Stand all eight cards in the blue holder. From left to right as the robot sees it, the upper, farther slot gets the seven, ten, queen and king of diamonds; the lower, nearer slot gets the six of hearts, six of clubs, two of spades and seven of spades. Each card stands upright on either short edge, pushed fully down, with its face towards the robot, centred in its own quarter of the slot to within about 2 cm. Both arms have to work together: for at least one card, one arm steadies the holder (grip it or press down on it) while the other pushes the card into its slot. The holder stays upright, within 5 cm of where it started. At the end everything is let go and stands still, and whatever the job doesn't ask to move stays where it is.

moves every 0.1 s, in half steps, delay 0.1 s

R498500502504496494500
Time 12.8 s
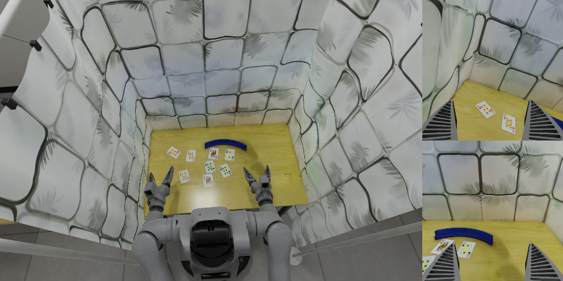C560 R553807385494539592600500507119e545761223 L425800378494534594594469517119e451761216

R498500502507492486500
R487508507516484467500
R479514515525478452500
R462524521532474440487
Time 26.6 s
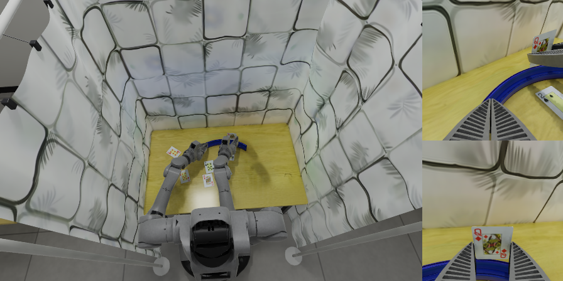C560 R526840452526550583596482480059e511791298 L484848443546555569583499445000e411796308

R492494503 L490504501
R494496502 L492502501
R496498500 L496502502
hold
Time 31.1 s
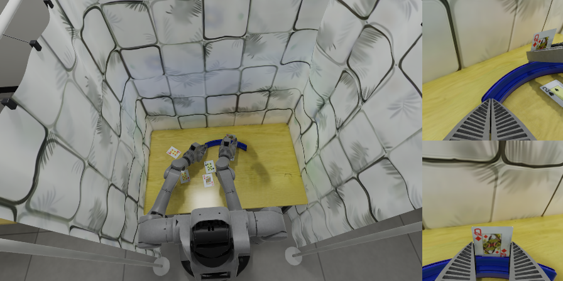C560 R523845453519551584598495481059e521797298 L483853443546555570583500445000e411796307

R514500503504500504490 L498506496
R504498504 L498506496
R504498502 L498506496
R504498502 L498506496
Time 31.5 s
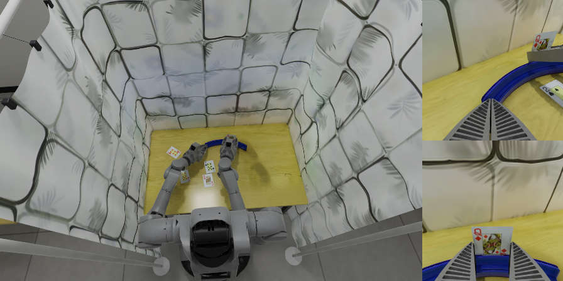C560 R524845453517550585598499481059e526799298 L483853443546555570583500445000e411796307

R504498502 L498506496
L498506496
L498506496
L498506496
L498506496
L498506496
L498506496
L498506496
L498506496
L498506496
R500500500500500500514 L498502494
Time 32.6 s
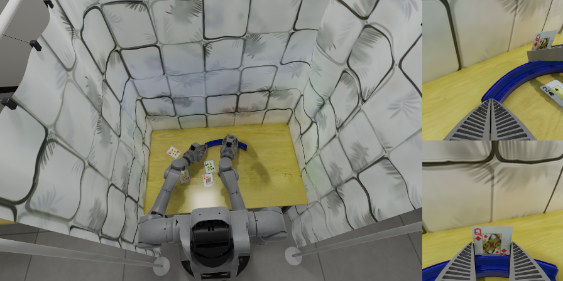C560 R524845453517550585598500481059e526799298 L483853443546555570583500445000e411796307

L498496494
R498498496498498496500 L487484485498494500514
R497496490498498494493 L477470478500488500508
R494490477497492486492e531510490 L445466456502474498539
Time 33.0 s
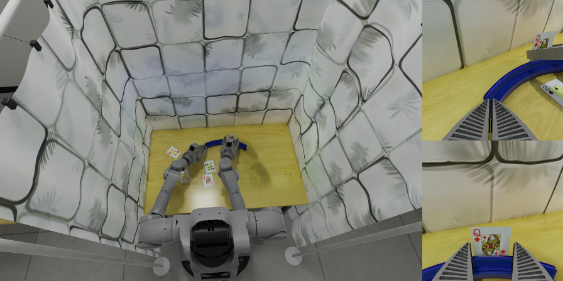C560 R525844453517550585598499481069e527799298 L481852441543556571585501448005e411797303

R490486465495488480500e539514485 L414470438502462496533
R491488455496478450500 L403480423500460496540
R484488445495468423500 L403482421500460498532
R490494445492468411500 L399478425500460498538
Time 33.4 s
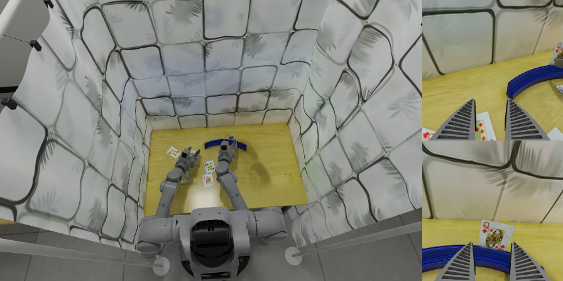C560 R521842445519547586596473493062e534802295 L462845431524554581596501472058e415800284

R493492453492470411500 L397474425502460496525
R494492466492474419500 L408472433504464498511
R500490472491478427500 L424470444506470498500
R501488482494484443500 L448474464506478498500
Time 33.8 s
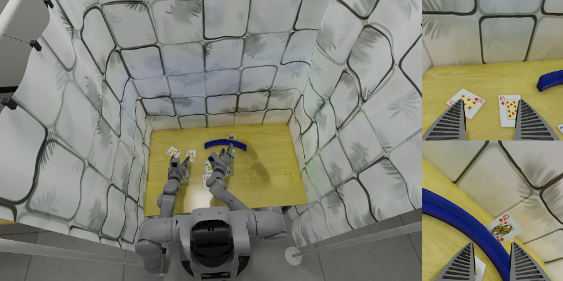C560 R518842434526540588564425515062e544803297 L441840417501552585600501498089e422799264

R503488488497490458500 L470480476504484498500
R488502477491488459500 L489484491504492498500
R478512464487486455500e446492448 L498488500
R477510458484484445500e453490457 L500492504
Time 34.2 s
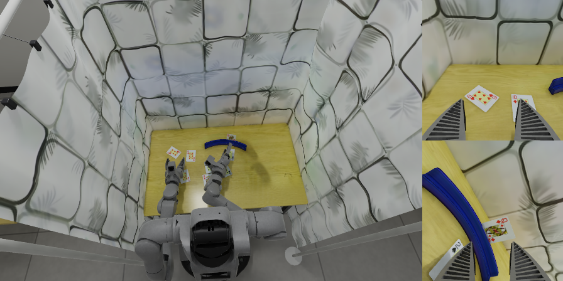C560 R519839433530534589538410521062e541803296 L436838412494551586600500507089e426797257

R471510454482480437500e466492470 L500492504
R465508451479478430500e481496481 L500492504
R466508447477476424500e486496475 L500492504
R464506441474472414500 L500494502
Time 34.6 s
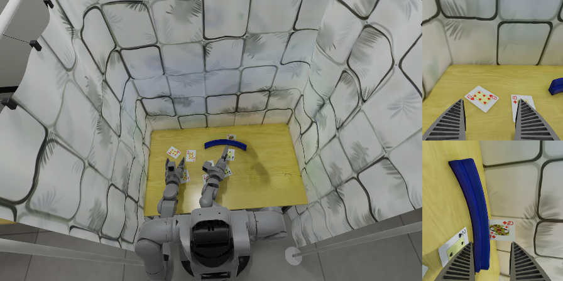C560 R517839428531532590507405531062e536802291 L436838413494550586600500507089e426797257

R461512433471468406500e494492441 L500494502
R461516425465464399500e507492426
R468524418459462395500e520492419
R472526418461460403505e538492420
